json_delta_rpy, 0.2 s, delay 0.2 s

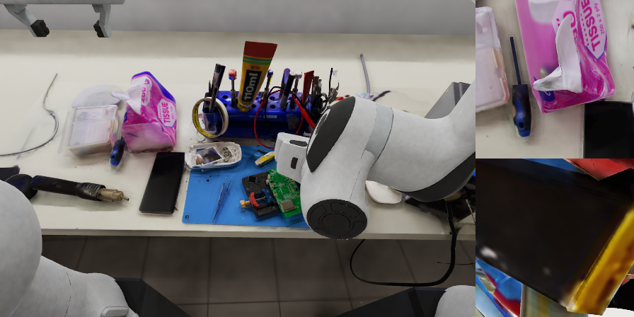R 343 -113 56, 85 -22 -47, 25 97 0, 30. L 325 310 309, -2 -1 -100, 0 -100 1, 78. Camera -29 63 485, 60 2 -80, 3 -100 0

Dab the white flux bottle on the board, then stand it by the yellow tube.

{"right": {"position": {"x": 0.8, "y": -0.8, "z": -0.2}, "rotation": {"roll": 0.1, "pitch": 0.0, "yaw": -0.2}, "grip": 0.18}}
